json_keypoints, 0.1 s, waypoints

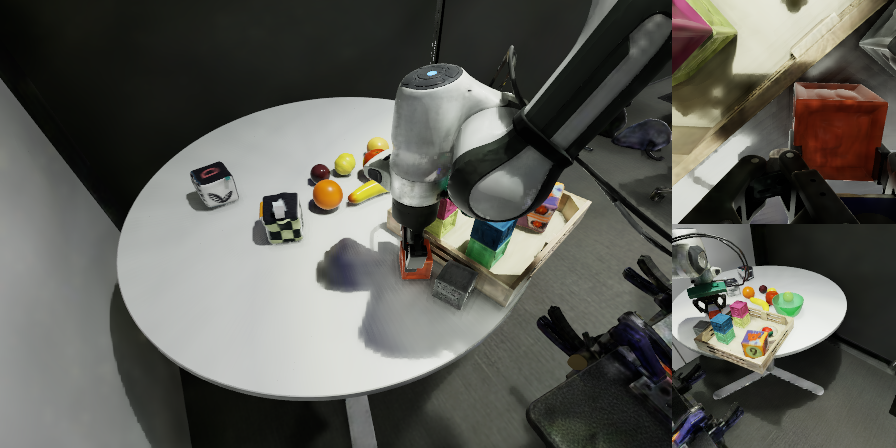R 489 267 37, 0 0 -100, -89 45 0, 48. Camera 163 535 554, 65 -26 -71, -44 -90 -8
{"arm": {"points": [488.4, 266.9, 157.2, 519.0, 251.3, 37.3, 458.1, 281.8, 37.1]}}

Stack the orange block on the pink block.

{"arm": {"points": [485.3, 271.0, 194.6, 496.8, 264.3, 74.6, 472.0, 277.0, 74.7]}}
